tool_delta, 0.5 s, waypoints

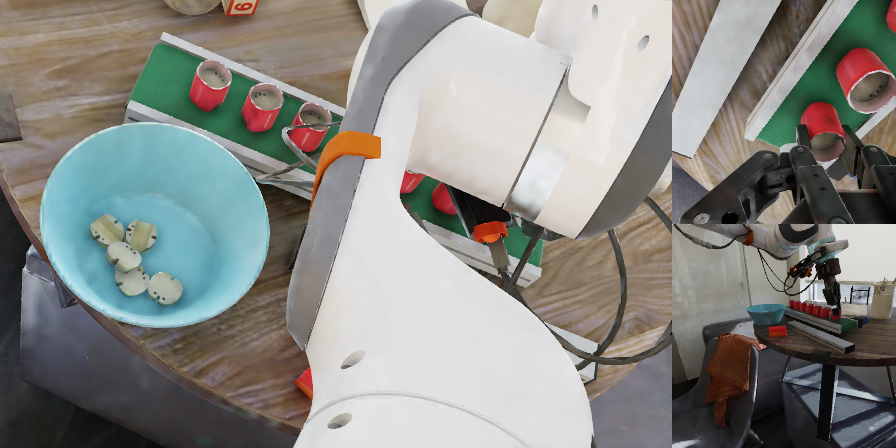R 371 635 382, 25 97 7, -28 0 96, 29. Camera 711, 28 85 45, 95 -31 0

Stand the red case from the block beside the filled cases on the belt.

R501500502500500500517
